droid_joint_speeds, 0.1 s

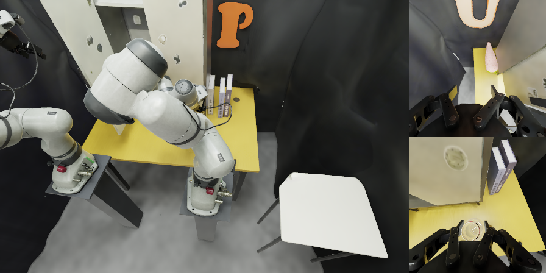R joints -55 -31 101 -159 110 171 -54, 388 -207 285, 48 -3 -88, -7 -100 -1, 58. L joints 11 -51 25 -152 6 128 27, 347 541 585, 48 -2 -88, -1 -100 2, 88. Camera -384 -383 1105, 59 9 -80, 15 -99 0

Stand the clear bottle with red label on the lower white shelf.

[0.49, 0.26, -0.46, 0.05, -0.57, 0.09, -0.02, 0.35, -0.14, -0.19, 0.05, -0.09, -0.09, -0.02, 0.17, 0.46]
